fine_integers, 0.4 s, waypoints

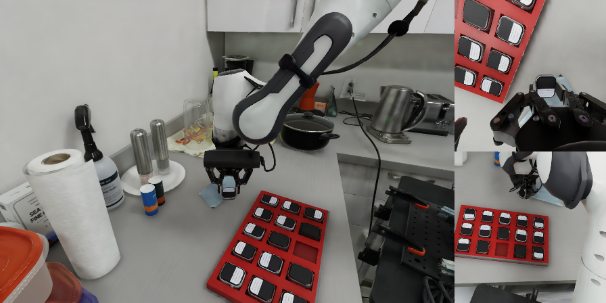R 578 239 63, -2 1 -100, 79 61 -1, 41. Camera 248 645 483, 56 -67 -48, -76 -65 2
57767,23864,6320,-13704,-28040,-14,4093

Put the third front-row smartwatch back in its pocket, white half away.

44547,23864,7261,-5442,-30925,-26,125
